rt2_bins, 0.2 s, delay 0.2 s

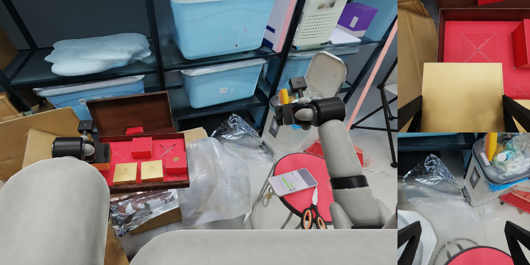R 600 -268 243, 75 -11 -65, 2 -98 19, 89. L 507 436 129, 58 16 -80, 15 -98 -9, 77. Base. Camera 64 58 697, 70 0 -72, 0 -100 -1

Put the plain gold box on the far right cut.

0 128 128 128 128 128 128 2 139 105 125 126 128 127 41 128 128 128
